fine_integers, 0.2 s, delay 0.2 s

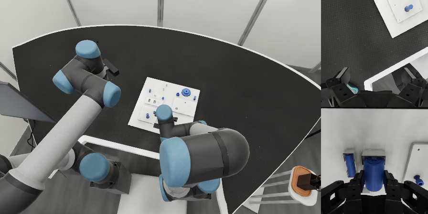R 346 -53 47, 34 -7 -94, 19 98 0, 31. L 326 259 295, -3 2 -100, -64 -77 0, 85. Camera -124 -36 1061, 47 2 -88, 9 -100 2
34557,-5300,4740,2611,27792,-499,3050,32581,25928,29518,-29451,10651,526,8495

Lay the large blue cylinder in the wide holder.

34485,-5417,4679,2623,27910,-487,4550,32577,25930,29510,-29450,10651,529,8494
